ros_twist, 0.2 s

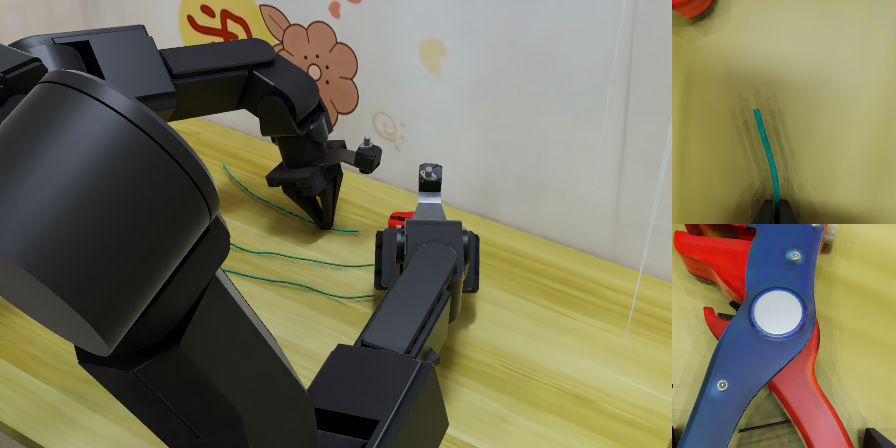R 551 -108 17, 60 38 -71, 54 -84 0, 71. L 567 52 13, 4 -29 -96, -99 -14 0, 3. Camera -268 -568 736, 66 48 -57, 58 -81 0

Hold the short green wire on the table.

right_twist: {linear: {x: 0.000, y: 0.000, z: 0.000}, angular: {x: 0.00, y: 0.00, z: 0.00}}
right_gripper: {position: 0.072}
left_twist: {linear: {x: 0.042, y: -0.027, z: 0.002}, angular: {x: -0.01, y: 0.00, z: 0.09}}
left_gripper: {position: 0.000}
